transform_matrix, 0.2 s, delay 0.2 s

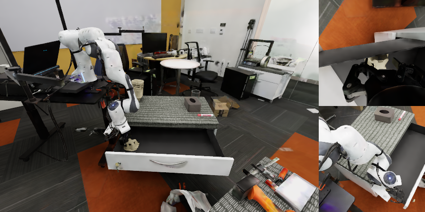R 441 -307 -139, 9 17 -98, 0 99 17, 88. Camera 817 -1062 598, -15 87 -47, 99 17 0
matrix: -0.996 0.002 0.086 0.441 0.016 0.986 0.165 -0.307 -0.085 0.166 -0.982 -0.139; gripper: 0.088

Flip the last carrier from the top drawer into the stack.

matrix: -0.995 0.013 0.097 0.446 0.028 0.987 0.159 -0.309 -0.093 0.161 -0.983 -0.150
